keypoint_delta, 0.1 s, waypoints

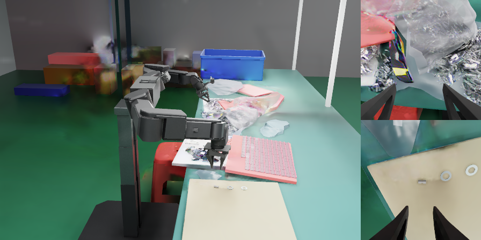R 153 691 1326, 0 100 0, 94 0 -33, 35. L 179 657 2206, 57 82 5, -4 9 -100, 67. Base. Camera 811, 0 34 94, 100 0 0

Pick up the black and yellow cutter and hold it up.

R500501500497499502506499499 L527519536511498511471511518 B500500501
